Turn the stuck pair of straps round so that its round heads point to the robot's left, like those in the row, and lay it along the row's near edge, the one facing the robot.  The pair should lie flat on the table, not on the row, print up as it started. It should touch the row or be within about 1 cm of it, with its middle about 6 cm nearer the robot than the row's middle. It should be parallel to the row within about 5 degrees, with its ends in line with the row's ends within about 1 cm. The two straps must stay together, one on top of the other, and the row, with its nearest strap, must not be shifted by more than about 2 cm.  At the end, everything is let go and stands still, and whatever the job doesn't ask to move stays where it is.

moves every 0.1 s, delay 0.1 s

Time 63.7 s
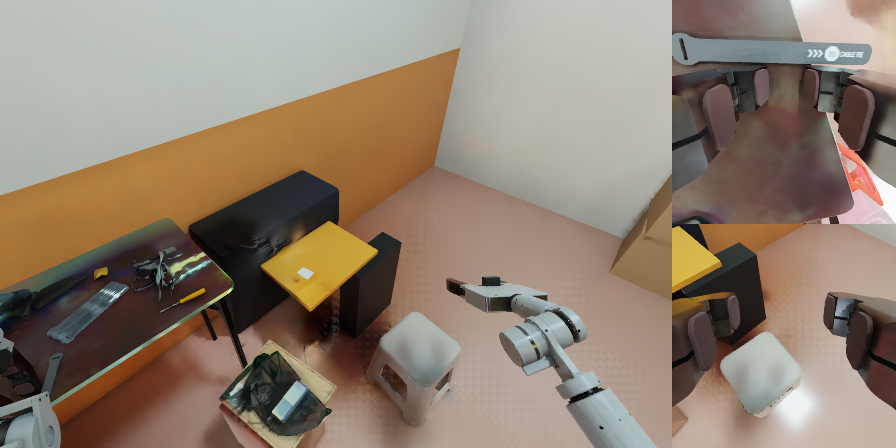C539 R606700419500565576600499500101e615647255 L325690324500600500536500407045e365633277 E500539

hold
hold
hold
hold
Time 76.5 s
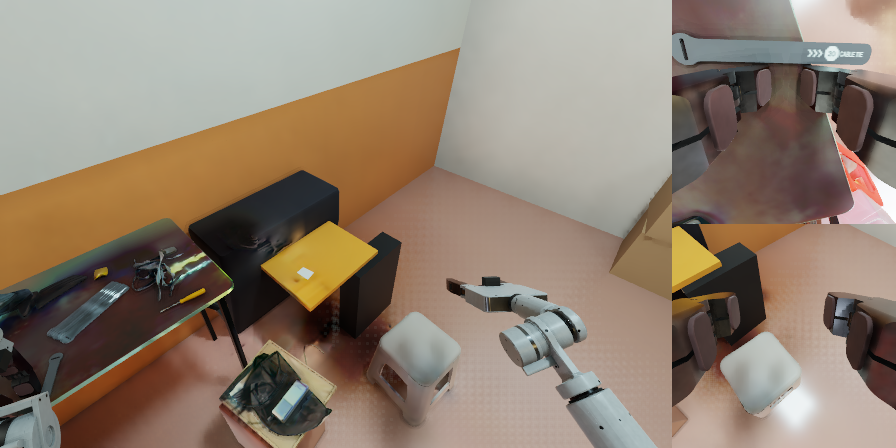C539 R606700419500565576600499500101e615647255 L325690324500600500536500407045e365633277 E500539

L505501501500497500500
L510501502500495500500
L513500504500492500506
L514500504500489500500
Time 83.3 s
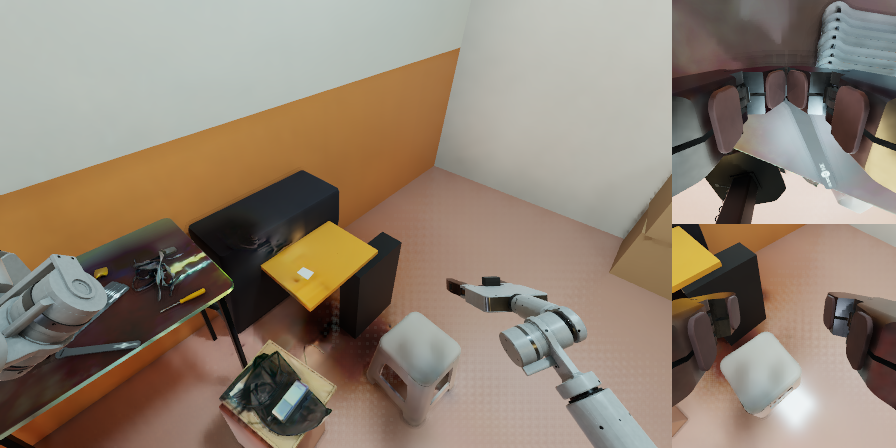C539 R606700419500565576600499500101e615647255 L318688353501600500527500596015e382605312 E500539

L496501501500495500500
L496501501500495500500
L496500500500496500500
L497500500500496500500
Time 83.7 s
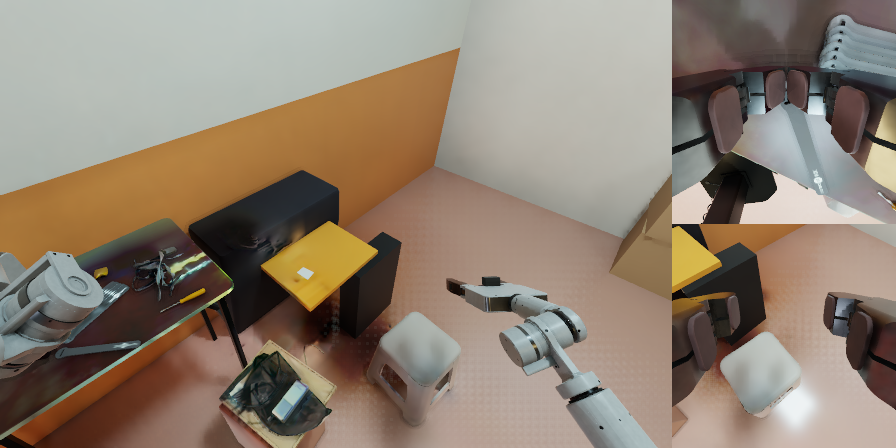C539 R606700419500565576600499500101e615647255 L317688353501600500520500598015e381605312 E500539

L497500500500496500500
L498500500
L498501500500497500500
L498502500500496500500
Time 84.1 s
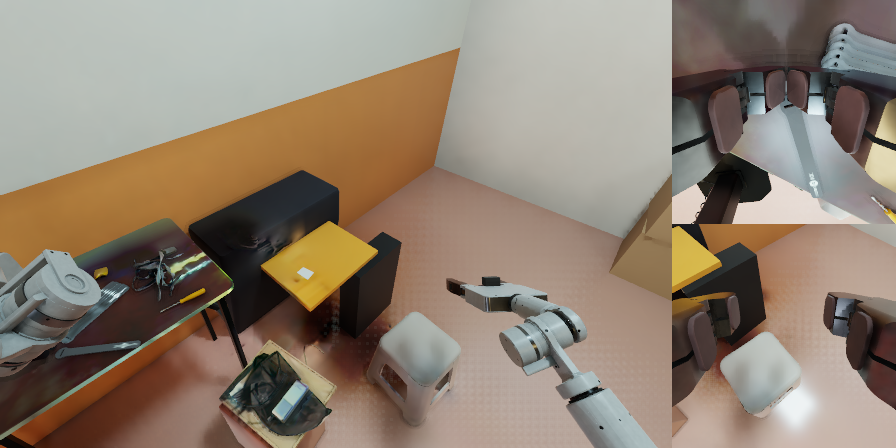C539 R606700419500565576600499500101e615647255 L316688354501600500516500599015e381604312 E500539

L498501500500496500500
L499501500500496500500
L498501501500496500500
L498502501500496500500
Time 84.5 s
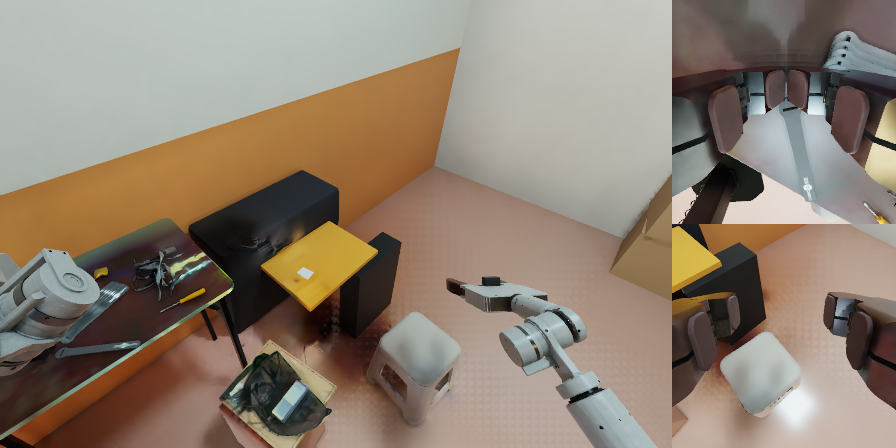C539 R606700419500565576600499500101e615647255 L315689354501600500510500599015e380604312 E500539

L498501500500496500500
L499501499500496500500
L498502500500495500500
L499501501500497500500
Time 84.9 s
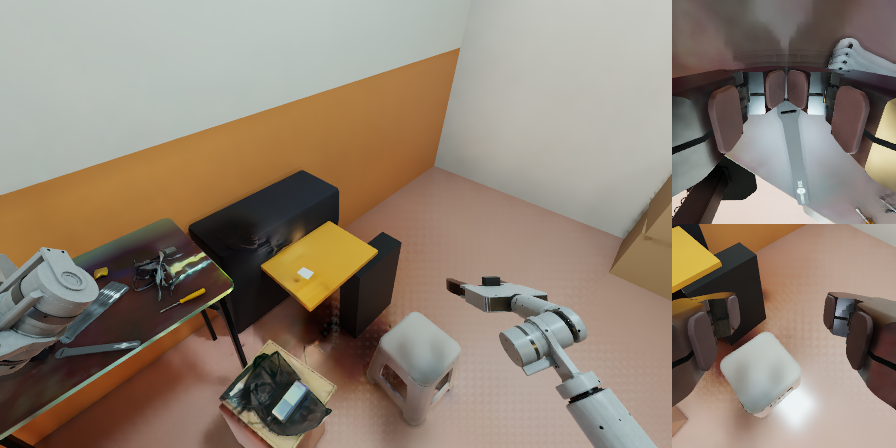C539 R606700419500565576600499500101e615647255 L314690354500600500503500600015e380604312 E500539

Le497503497
Le497504497
L498499499
hold
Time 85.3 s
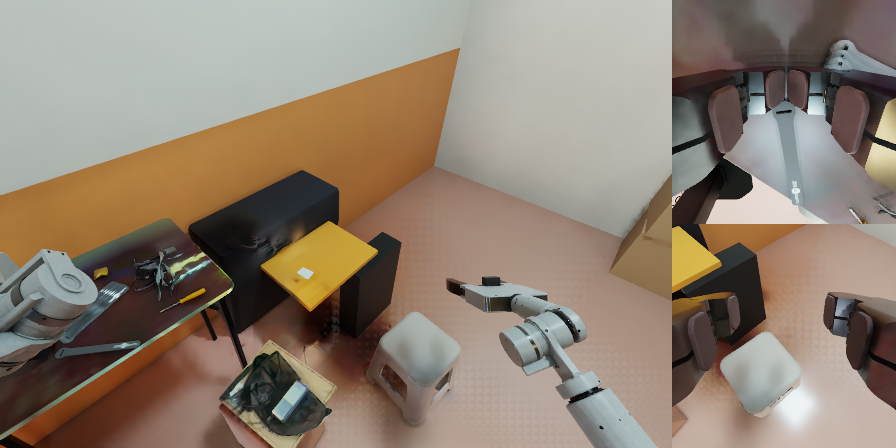C539 R606700419500565576600499500101e615647255 L314690355501600500503500600015e379604312 E500539

hold
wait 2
L503505498500496500500
L505509496500491500500
L507507496500494500500
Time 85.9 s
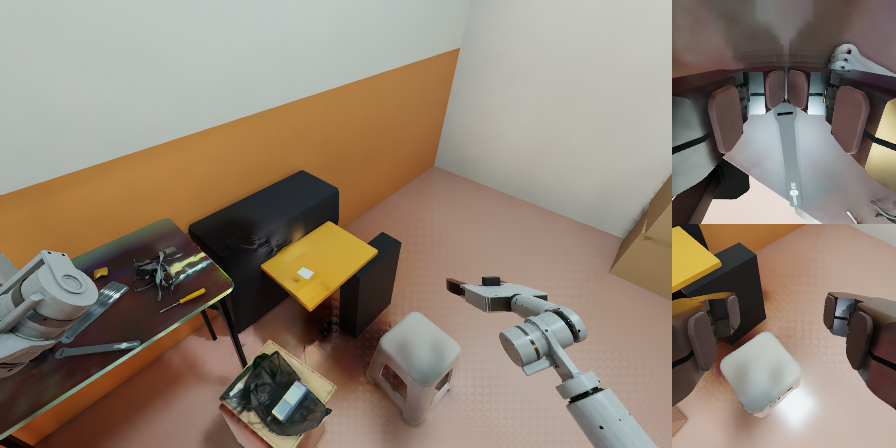C539 R606700419500565576600499500101e615647255 L314691354500600500498500600015e380605312 E500539

L507503499
L509501500
L512500500
L514500500
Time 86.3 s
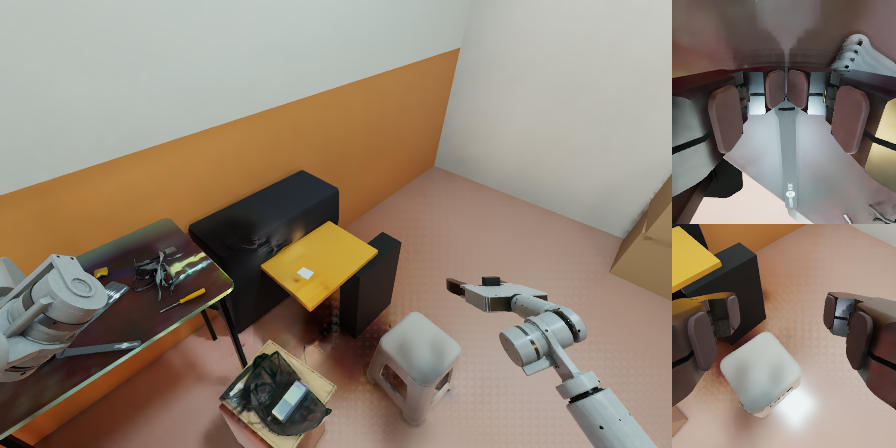C539 R606700419500565576600499500101e615647255 L318692353500600500494500600015e384607311 E500539

L515500501
L513500501
L512500501
L513500500
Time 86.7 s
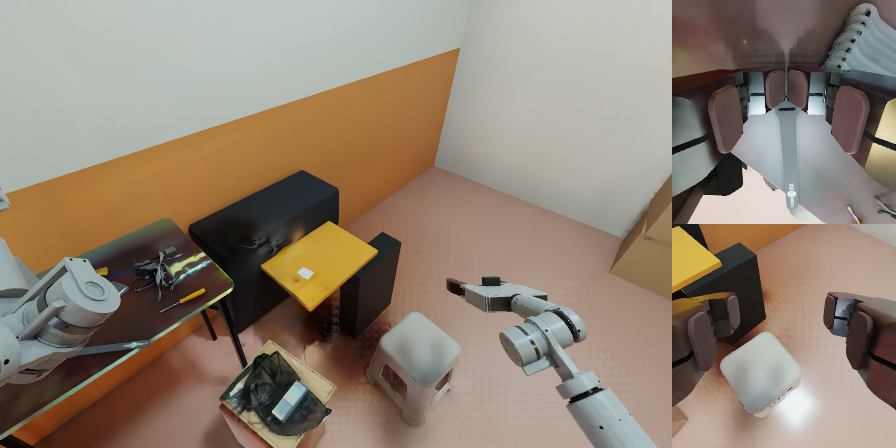C539 R606700419500565576600499500101e615647255 L323692353500600500495500600015e388608311 E500539

L510500500
L506500501
L502494501
L498488500
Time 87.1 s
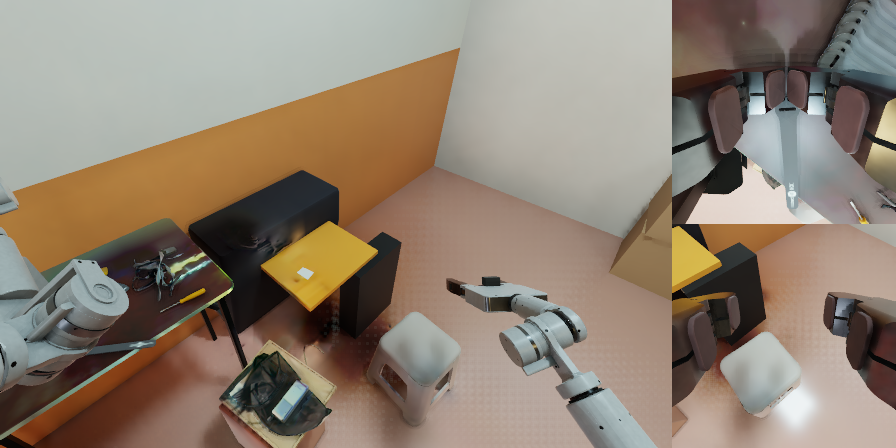C539 R606700419500565576600499500101e615647255 L326692353500600500495500600015e391608311 E500539

L496486501
L498491501
L503496500500508500532
L508498499500517500532
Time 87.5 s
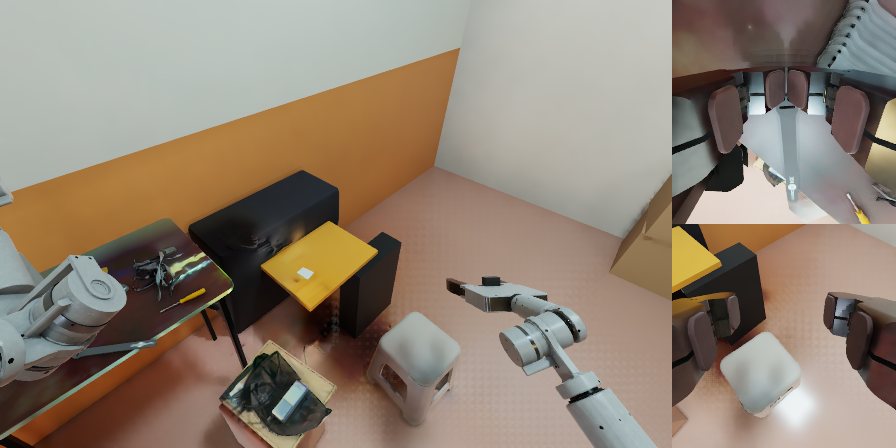C539 R606700419500565576600499500101e615647255 L326688353500600500497500600026e391607312 E500539

L510497498500519500511
L511498497500519500500
L512498497500519500505
L513498497500519500500
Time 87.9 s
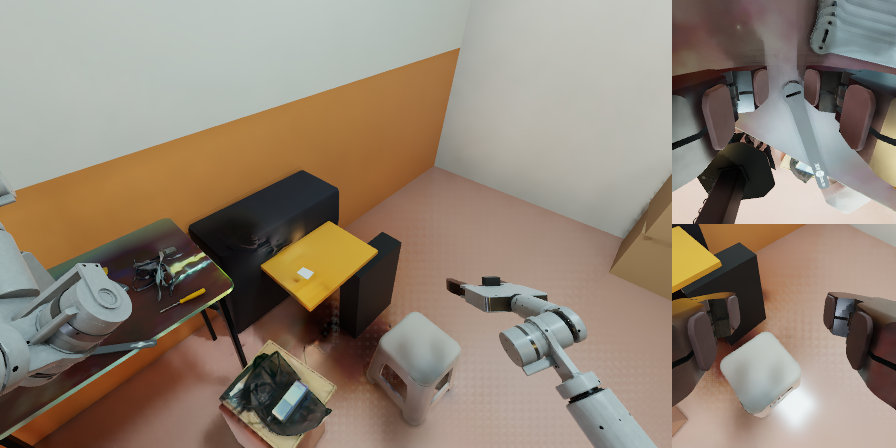C539 R606700419500565576600499500101e615647255 L330686352500600500524500597047e392609311 E500539

L513499496500518500500
L513499496500517500500
L509499498500511500500
L509500497500511500500e500509494
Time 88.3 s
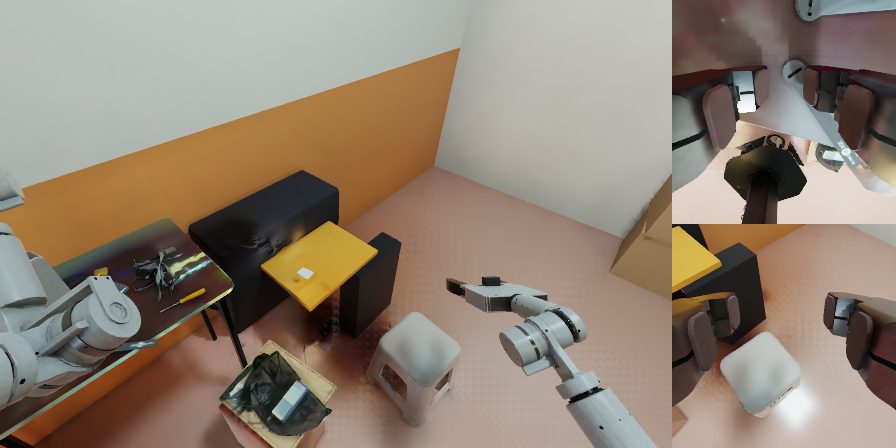C539 R606700419500565576600499500101e615647255 L335686351500600500549500587042e394613308 E500539

L512500496500515500500e501511492
L509500497500511500500
L510500497500511500500
L512499496500514500500
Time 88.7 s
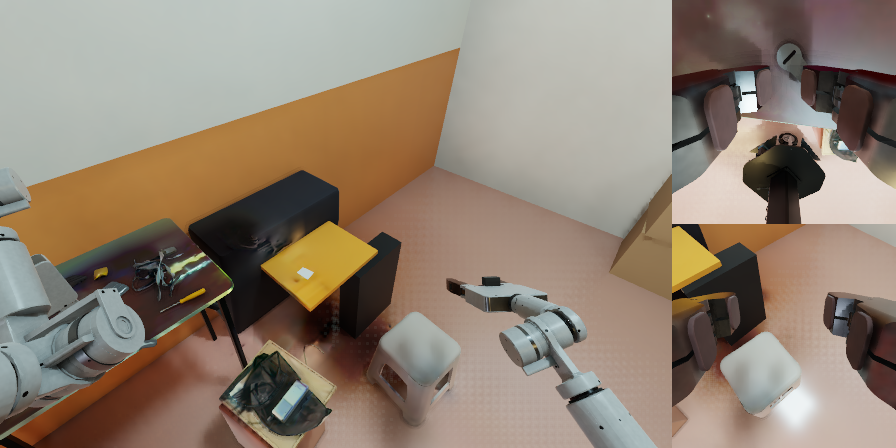C539 R606700419500565576600499500101e615647255 L339686350500600500563500578044e395615306 E500539

L511500497500512500500
L510501497500512500500
L512501496500514500500
L511500497500511500500
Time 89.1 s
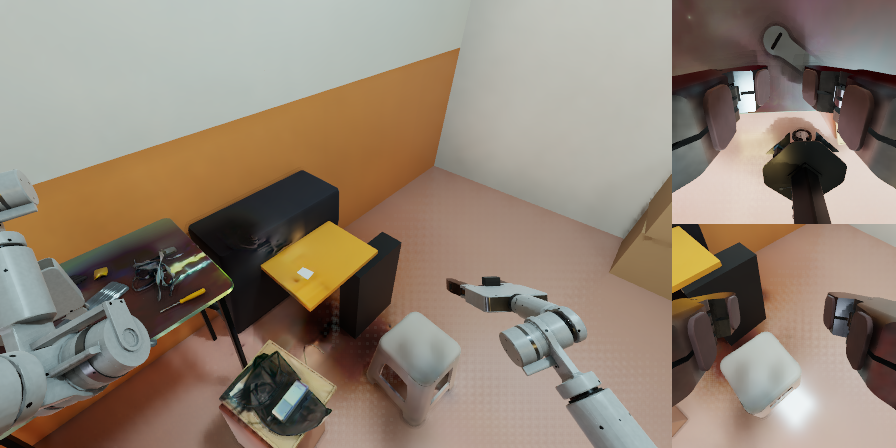C539 R606700419500565576600499500101e615647255 L344685348500600500577500564047e396618304 E500539

L511500497500512500500
L512501496500515500500e499511491
L510501497500512500500e498510492
L509501497500512500500
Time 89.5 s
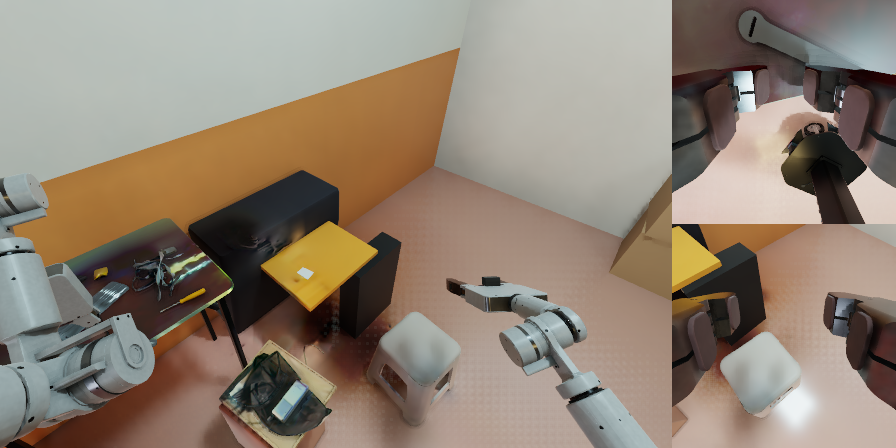C539 R606700419500565576600499500101e615647255 L350686347501600500589499546043e398622301 E500539

L510501497500514501500
L509501497500511501500
L508502497500511500500
L508502497500513500500
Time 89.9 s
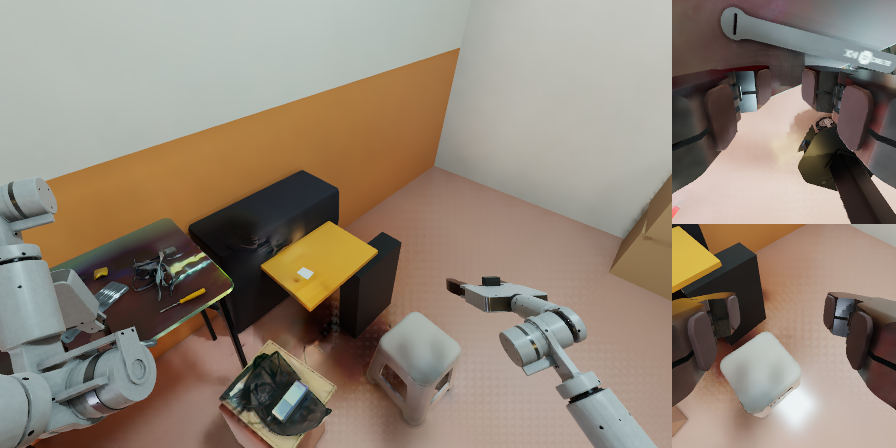C539 R606700419500565576600499500101e615647255 L353686346500600500596500529044e398624299 E500539

L508501497500512500500
L505501498500507500500
L504501499500507500500
L506501498500510500505
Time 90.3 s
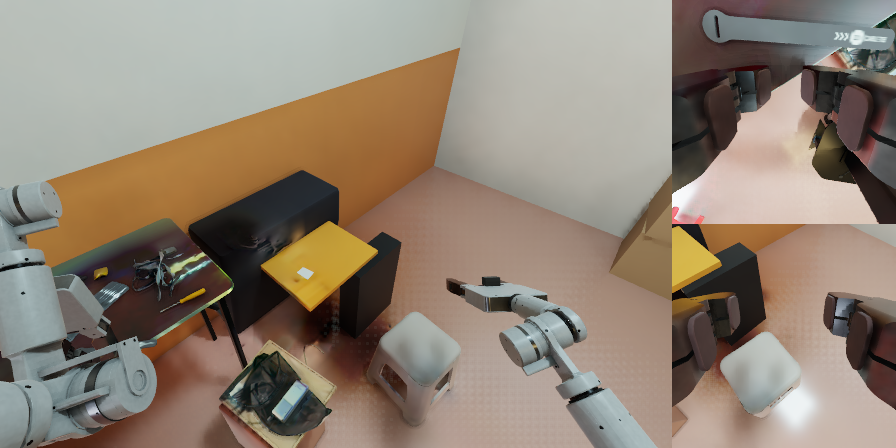C539 R606700419500565576600499500101e615647255 L356687345500600500599500516048e398626297 E500539

L506502498500510500500
L505502499500508500500
L503503498499511500506
L502503498499514500500
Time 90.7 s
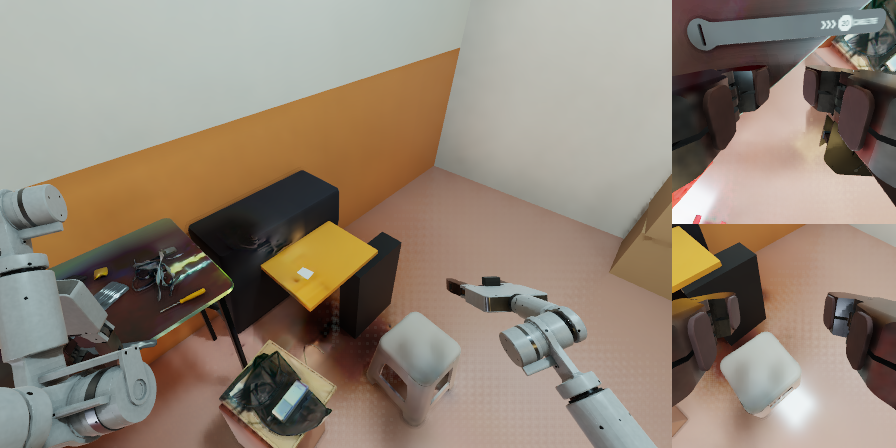C539 R606700419500565576600499500101e615647255 L358687345500600500600500500045e397628295 E500539

L501503498500511500500
L501502501500504500505
L500501502500499500500
L501500503500497500500
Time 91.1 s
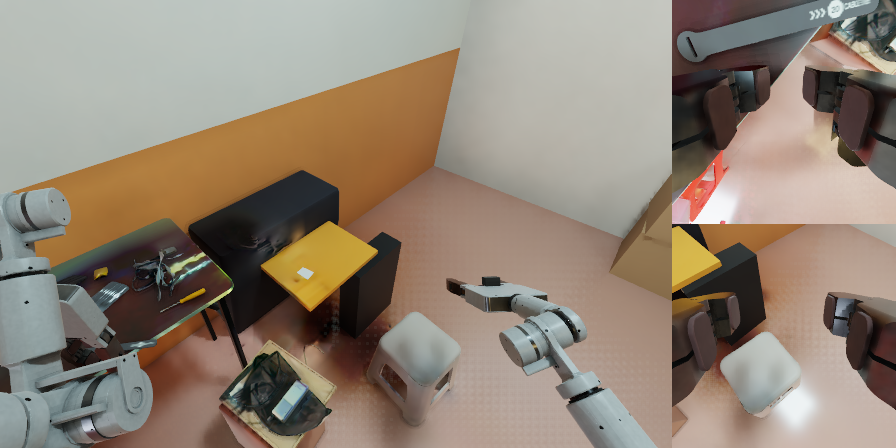C539 R606700419500565576600499500101e615647255 L359689344500600499600500491043e396629294 E500539

L501500503500497500505
L501500502
L501500502500498500500
L501500503500498500506
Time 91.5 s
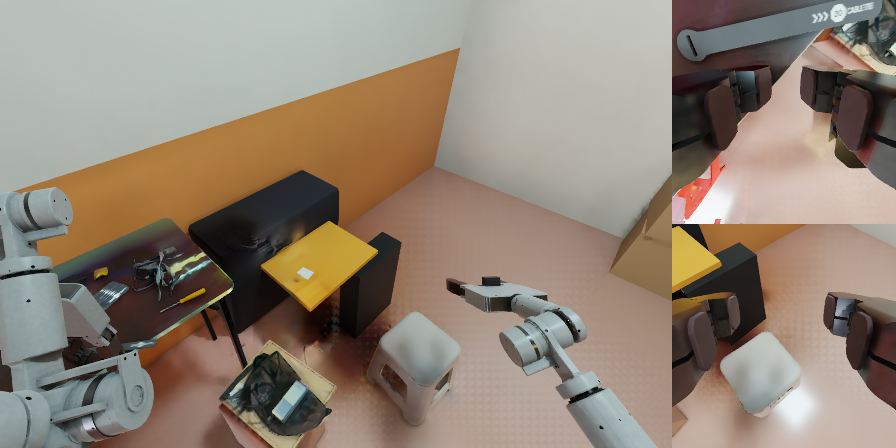C539 R606700419500565576600499500101e615647255 L358689345500600499600500495048e397628295 E500539

L501501503500498500500
L501501502
L502500502500498500506
L501500502
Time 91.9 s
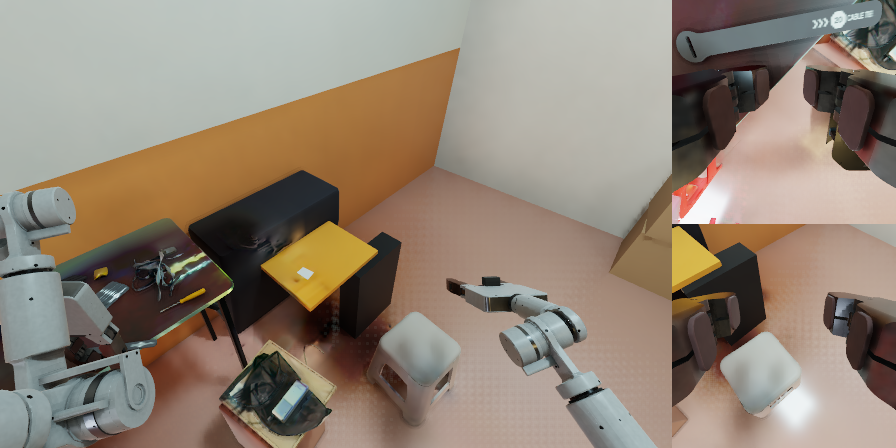C539 R606700419500565576600499500101e615647255 L359689346500600499600500498046e397628295 E500539

L501500503500498500500
L501500503500498500505
L501500502500498500500
hold
